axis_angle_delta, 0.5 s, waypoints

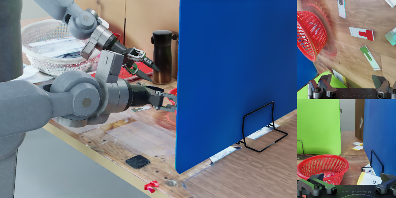R 417 -215 136, 95 14 -27, 14 -99 -1, 103. L 566 120 70, 57 -62 -53, 12 71 -70, 78. Camera -112 -908 483, 50 78 -38, 84 -54 -1

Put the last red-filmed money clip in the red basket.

left position: 0.0 0.0 -0.1; rotation: -0.57 0.62 0.53 61.2; gripper: 7.8
